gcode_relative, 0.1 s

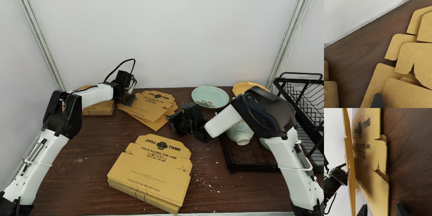R 459 -38 25, 70 56 -45, -30 -35 -89, 36. L 634 183 20, 70 2 -72, -31 -89 -32, 0. Camera -191 -15 654, 76 1 -65, 0 -100 -2

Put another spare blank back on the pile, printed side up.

T1 G91 G1 X0.0 Y0.0 Z0.0 A0.0 B0.0 C0.0 S35.9
T2 G91 G1 X0.3 Y0.2 Z-0.3 A0.0 B-0.2 C0.1 S0.0
